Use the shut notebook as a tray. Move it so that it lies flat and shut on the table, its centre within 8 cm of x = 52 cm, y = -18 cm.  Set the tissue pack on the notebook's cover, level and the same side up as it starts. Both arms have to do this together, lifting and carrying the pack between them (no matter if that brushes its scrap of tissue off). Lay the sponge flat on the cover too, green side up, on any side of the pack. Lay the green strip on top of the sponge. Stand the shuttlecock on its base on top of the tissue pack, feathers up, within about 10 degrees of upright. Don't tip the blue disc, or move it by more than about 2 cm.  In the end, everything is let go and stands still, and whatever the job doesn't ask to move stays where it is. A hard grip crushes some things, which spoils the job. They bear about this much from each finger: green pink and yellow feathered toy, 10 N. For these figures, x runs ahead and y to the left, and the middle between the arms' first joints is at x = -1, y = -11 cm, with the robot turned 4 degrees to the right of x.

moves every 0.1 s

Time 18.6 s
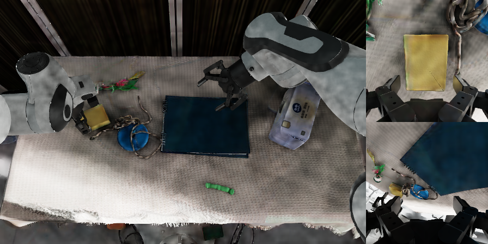C568 R520679346432570478561537430085e576573257 L419704336499600500545501411085e428560254

L500508501
L498508501
L499508501
L500506501
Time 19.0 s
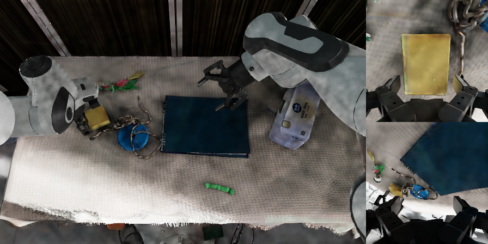C568 R520679346432570478561537430085e576573257 L419707336499600500545501411085e428561256

L500505501
L500504501
L500503501
hold
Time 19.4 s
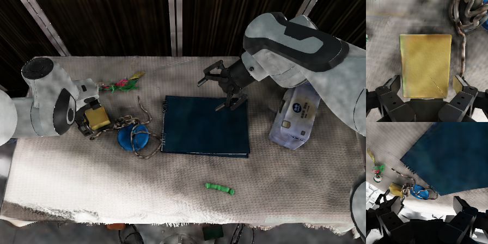C568 R520679346432570478561537430085e576573257 L419708336499600500545501411085e428562257

hold
hold
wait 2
R500499500499501500500 L500500500500500500460
R500499499 L500500500500500500460
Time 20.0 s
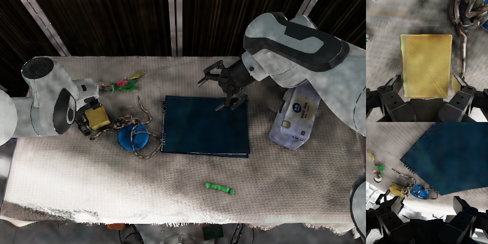C568 R520679346431569478560537429085e576573257 L419708337499600500545501411077e428562257

R499498498498502502500 L500500500500500500460
R497497497497502503500 L500500500500500500460
R497496495496503504500 L500500500500500500460
R496496495496504505500 L500499500500500500460
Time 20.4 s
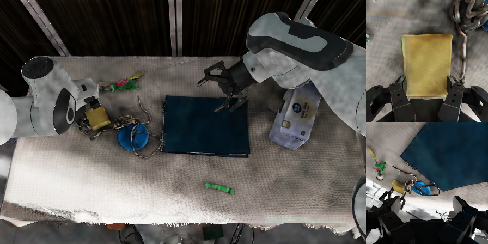C568 R519678344428565478556536426085e576573257 L419708337499600500545501411058e428562257

R495495494495505506500 L500492500500500499460
R495494493494505506500 L501484500500500498460
R494492493493505507500 L505474499501501495490
R493492493494505507500 L509470497502502492490
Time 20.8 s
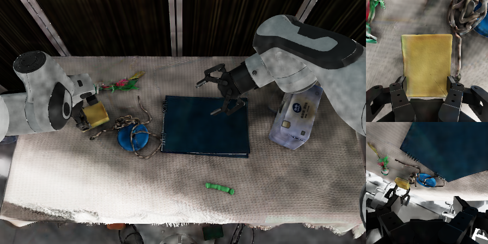C568 R517675341420556478547535419085e578572256 L420701337503600501544500410058e427559253

R494493492494506507500 L515471495503504486490
R494493492494506506500 L517472496504504483490
R494492492494505507500 L520474497505504481490
R494492493493505507500 L522476496505505481490
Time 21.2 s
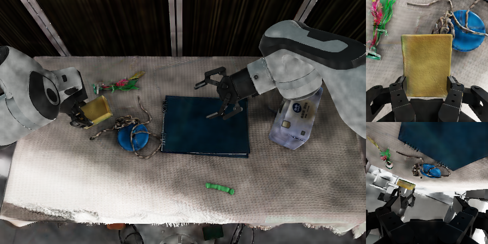C568 R514672338414546480537531413085e580572255 L427690336526596505539495408058e427555244

R494493493493506507500 L527481495505505481490
R494494493494506507500 L527484495505505481490
R493493492494505507500 L529488495505505481490
R494492492494505507500 L530490495505504481490
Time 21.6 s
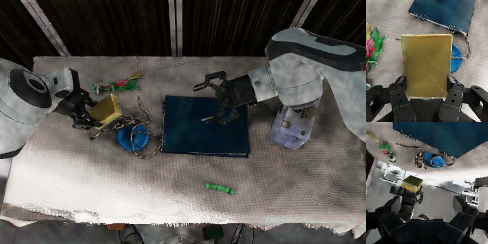C568 R512670335408536483527527408085e582571254 L439684333552585508530491405058e426553242

R495492493494506506500 L531491496505504482490
R494493493493506506500 L532492496505504482490
R493492492493505507500 L531492496505504481490
R494492493494505507500 L530492496505504481490
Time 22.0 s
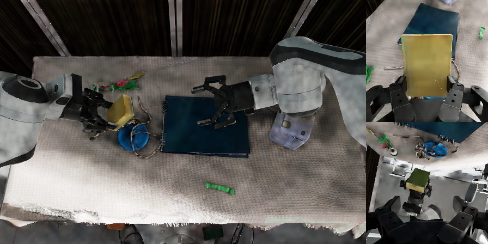C568 R509667332404525487518520404085e583570252 L452681331573568508521489403058e424554243

R495493493494505507500 L530492496505504481490
R495493492494505507500 L531491497506504482490
R493492492494505507500 L530491497506504482490
R494492493494506506500 L529491497505504482490
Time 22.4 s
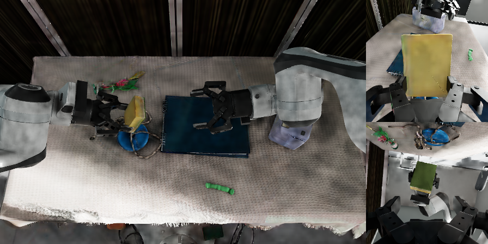C568 R507665329401515493509513401085e584570251 L465678328589546507512491401058e420558248

R494492493494506506500 L529491497505504481490
R494493493493505507500 L530492497505504481490
R495494494494504506500 L528492497505503483490
R497495496496503504500 L523493498504502486490
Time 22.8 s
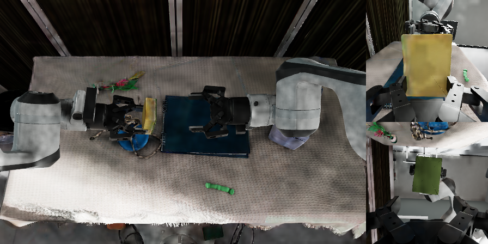C568 R505662326400506499501505400085e585568249 L477675326598522503504495400058e415563255

R498496498497503503500 L517493499504502489490
R498496498498502503500 L513494499503502491490
R498497498 L511496501502501492490
R499497499499501501500 L510496501502500494490
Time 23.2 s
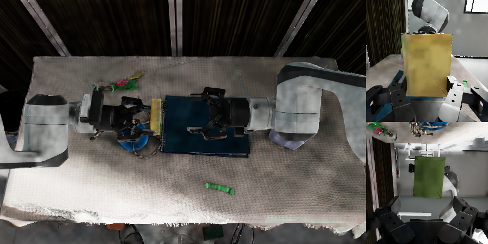C568 R504661326400503501499503400085e585568249 L483673325600509500500497400058e412567259

R499498499 L508497500502500495490
R499498499498501501500 L507496500502501496490
R499499499 L505497501501500497490
R499498500 L505498502501500496490
